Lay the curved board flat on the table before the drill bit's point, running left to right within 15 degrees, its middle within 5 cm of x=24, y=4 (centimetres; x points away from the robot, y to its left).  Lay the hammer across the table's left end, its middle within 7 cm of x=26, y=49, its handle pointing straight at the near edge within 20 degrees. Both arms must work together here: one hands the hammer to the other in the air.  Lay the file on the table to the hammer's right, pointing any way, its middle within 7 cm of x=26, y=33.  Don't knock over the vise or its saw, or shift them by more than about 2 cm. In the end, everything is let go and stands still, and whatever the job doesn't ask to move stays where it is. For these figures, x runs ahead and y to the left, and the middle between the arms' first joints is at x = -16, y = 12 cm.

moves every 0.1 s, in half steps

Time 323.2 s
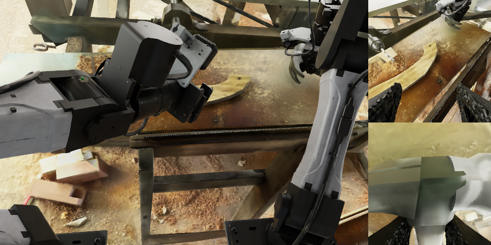C556 R601629385516599495546497589037 L513593335553551568576508435066

R503426497507500494490 L470466515519462486500
R506426502509500493490 L474466511519466486500
R507426505509500493490 L476466511519472486500
R507430505511500494490 L475470513516476487500
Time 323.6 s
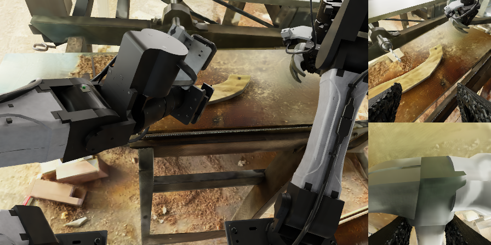C556 R601627385516599494546498589037 L513591335548548574581509442066

R505442504509500493490 L476474516514478488500
R504456502507500494490 L481476514511482489500
R504458502507500494490 L484478513511484489500
R505460504509500495490 L485478511511484489500
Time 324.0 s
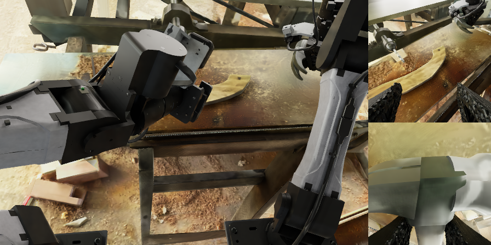C556 R600624384516599495546498589037 L511591336545546576583509445066

R506466507509500495490 L487480510510486491500
R506480507506500496490 L490484509508490492500
R505498504 L494488508504494495500
R504512502 L496496505
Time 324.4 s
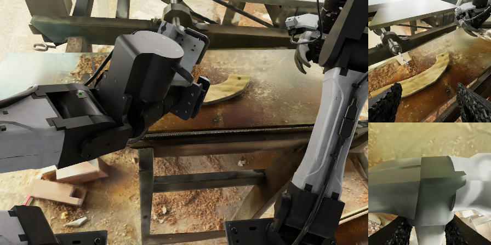C556 R601619385517598499546493589037 L510588337543541580586508449066

R504514502
R502514501
R502514501
R502514501
R502514501
R502512501
R502512501
R501512503
R501512503
R502512501
R502512501
R499512502
R500512500
R498512499
R498510499
R498510499
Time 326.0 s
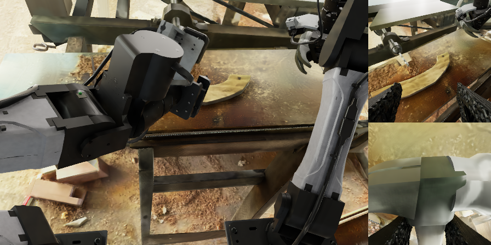C556 R601619385518598498546493589037 L510588337543541580586508450066

R498510499
R498508499
R498504499
hold
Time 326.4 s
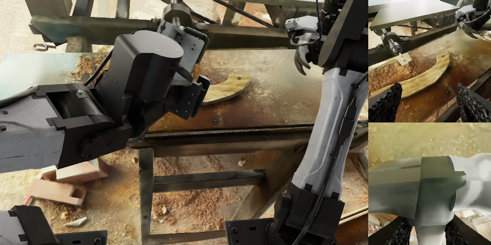C556 R601620385518598498546494589037 L510588337543541580586508450066

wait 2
R481494488500510500490
R463488475501522503490
R441476464503534503490
R425440462510544502490
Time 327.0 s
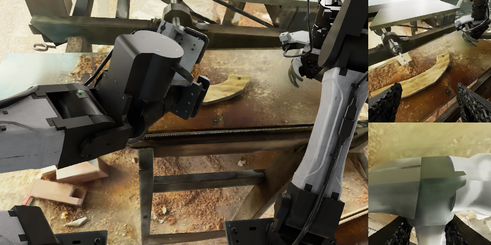C556 R597629378514598487554503584037 L510588337543541580586508450066

R432410482520538498490
R425396488525542498490
R421404482524548499490
R431428477518544503490
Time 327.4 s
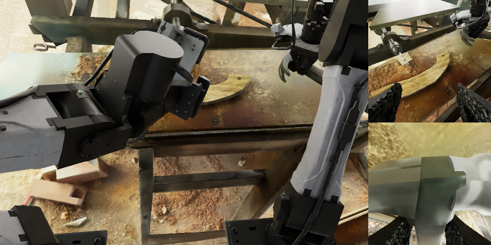C556 R587621375516598491568496574037 L510588337543541580586508450066

R422440469514546508490
R415444466513550510490
R426444469511544509490
R418436472514546508490
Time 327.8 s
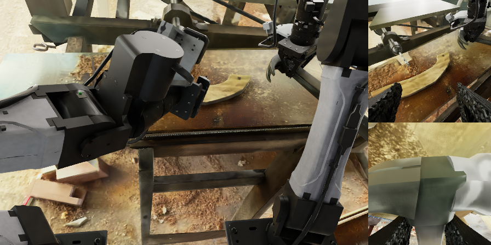C556 R577619371513599489580496559037 L510588337543541580586508450066

R413432470516550509490
R424440468512542507490
R416440467513546510490
R410442466513550510490
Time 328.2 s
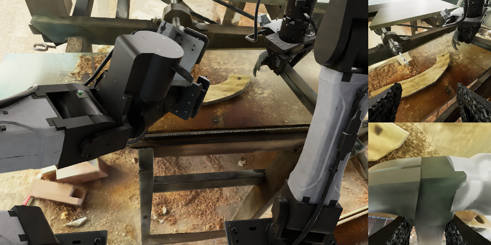C556 R567616368511599491590494543037 L510588337543541580586508450066

R427448467509544508490
R420446468511546509490
R412444467511552511490
R429450468509544510490
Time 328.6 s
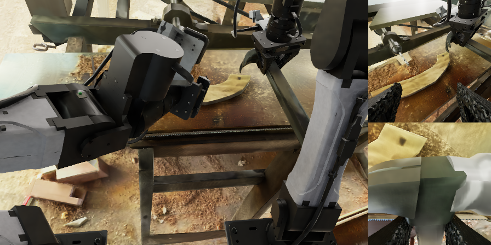C556 R556613366509599493597493525037 L510588337543541580586508450066

R420448468509546510490
R413448463509552510490
R430452466507544509490
R420450464507546509490 L504502506
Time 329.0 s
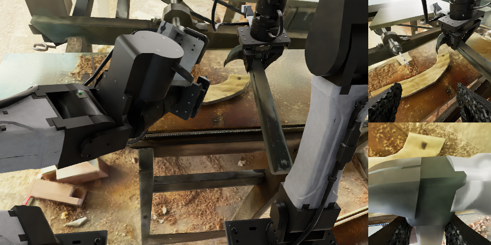C556 R545611364506600495600494506037 L510588337543541580586508450066

R415448466509552510490 L506504511
R434454466506544507490 L506504511
R425452466507546509490 L512510523
R419450466508552508490 L521512533
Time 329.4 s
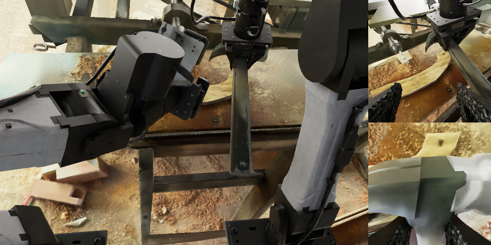C556 R535609363505600498599495487037 L510591338542544580586509450066

R438454467506544507490 L522504531
R428450470506548507490 L526494535507500494500
R423446472508552508490 L532482542511502489500
R441446475506544507490 L529476538511500489500
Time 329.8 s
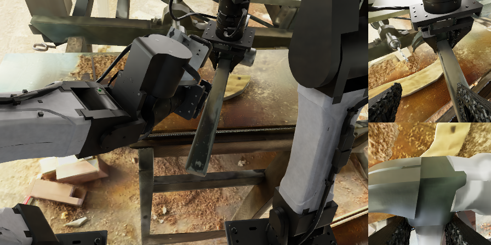C556 R524608362504600499595495468037 L512596341541546579586510450066

R442442478508540508490 L525478534508500491500
R445442481508540506490 L524472530509502489500
R460448481507532505490 L526488535509502489500
R473454482503522503490 L527506538508500491500
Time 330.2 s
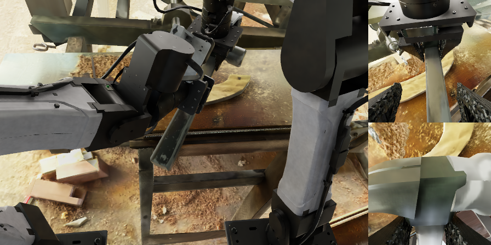C556 R516605362503600502589498455037 L513597345541545579586509450066

R488460482501514503490 L525508532508500492500
R495460485501510503490 L522504529508502492500
R497462486501508503490 L519498527510502491500
R497462486501506503490 L517500527510500491500
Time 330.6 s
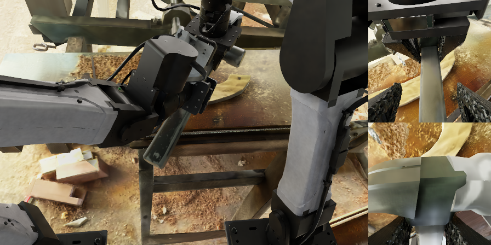C556 R516604362503600502587498451037 L515600347542545579586509450066

R497466488 L516504524508500492500
R497474488 L515506521507500494500
R497480488 L512502518507500494500
R497486492 L510504517506502496500
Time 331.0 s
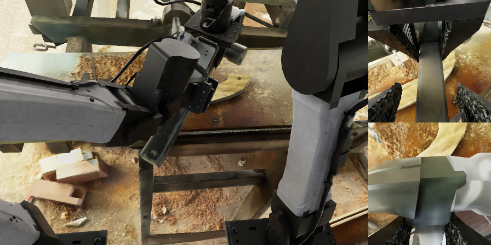C556 R516601360503600502586498450037 L516602349542544580586509450066

R497492497 L510504517504502495500
R496498500 L510508517504500495500
R497502503 L510506513504500495500
R496504505 L511500511504500495500
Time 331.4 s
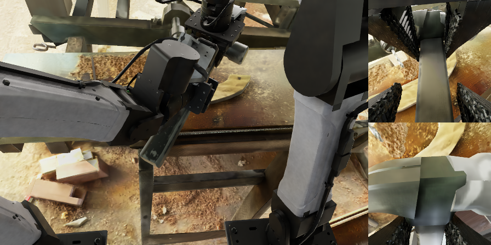C556 R516600360503600502586498450037 L517603350542544579586509450066

R497502503 L509496510504500495500
R497502503 L507496509504500495500
R498502504 L509496510504500495500
R498502504 L507496509504500495500
